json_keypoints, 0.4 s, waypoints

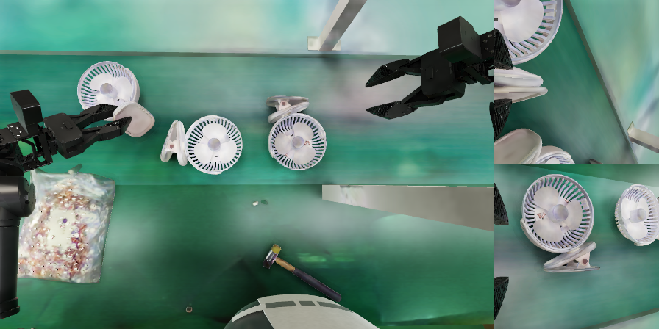R 465 -195 194, -3 55 -84, 100 -4 -6, 51. L 448 373 89, 47 -67 -57, -71 -68 20, 29. Camera 278 92 782, 7 -3 -100, 0 -100 3
{"right": {"points": [468.4, -260.1, 294.6, 429.3, -193.4, 196.2, 500.2, -195.9, 192.1]}, "left": {"points": [391.4, 453.6, 157.9, 431.0, 357.1, 93.8, 465.5, 389.9, 84.1]}}

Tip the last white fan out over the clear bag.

{"right": {"points": [468.6, -260.2, 294.9, 429.0, -193.4, 196.5, 501.1, -196.0, 192.3]}, "left": {"points": [391.5, 453.0, 155.4, 425.5, 351.1, 93.1, 470.7, 394.0, 80.2]}}
